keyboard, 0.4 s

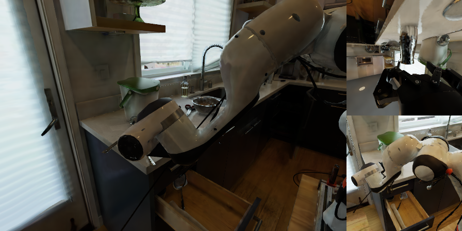R -30 279 675, 20 17 97, -98 4 19, 84. Camera 419, 0 37 93, 100 -1 0

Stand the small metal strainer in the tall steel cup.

> a9 r5 s27 k16 q3 j3 x1
